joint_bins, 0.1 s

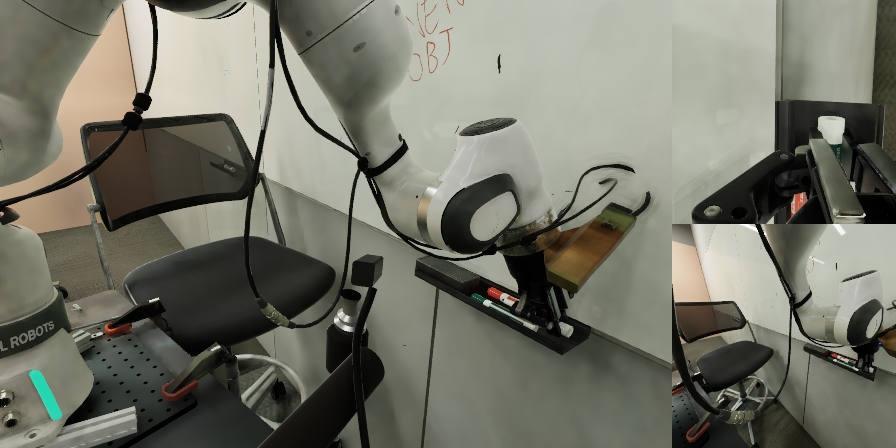R joints -46 42 8 -103 -22 173 -97, 609 -452 34, 37 -27 -89, -89 17 -43, 18. Camera -7 -585 395, 66 67 -35, 71 -70 0

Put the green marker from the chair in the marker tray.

128 128 128 128 128 128 128 0
